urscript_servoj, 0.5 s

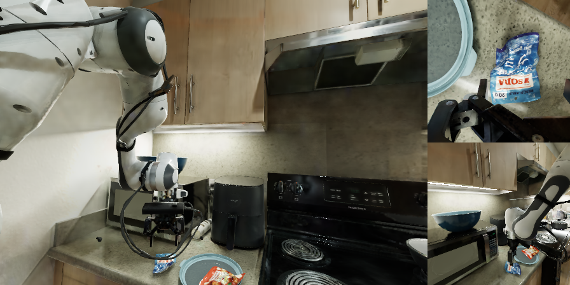R joints -5 21 17 -128 -12 149 -6, 534 112 80, 1 -2 -100, -47 88 -2, 86. Camera -25 -299 424, 93 37 7, 37 -93 3
servoj([-0.0890, 0.3595, 0.2917, -2.2377, -0.2147, 2.5922, -0.1000])
rq_move(9)

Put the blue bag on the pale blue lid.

servoj([-0.0622, 0.4211, 0.2498, -2.2451, -0.2471, 2.6624, -0.0667])
rq_move(10)
